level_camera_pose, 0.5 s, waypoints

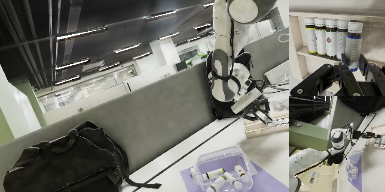R 474 373 871, 43 90 -8, -81 43 40, 22. Camera 415, -2 6 100, 93 37 0
R618593468543590492419543540022

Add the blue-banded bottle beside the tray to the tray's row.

R619596469543590492419543540000
